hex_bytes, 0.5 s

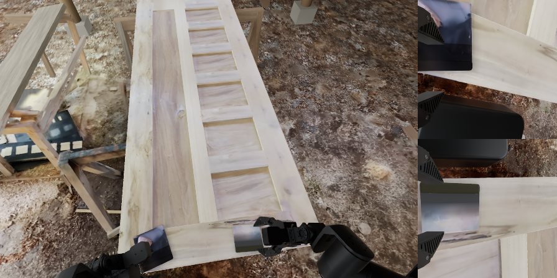R 184 894 148, -43 90 7, -5 -10 99, 73. L -194 894 59, 35 93 14, 39 0 -92, 72. Camera 943, 0 84 55, 100 0 0

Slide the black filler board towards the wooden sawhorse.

8BA71389280F7FB7D955A7FD7DD845800800800569
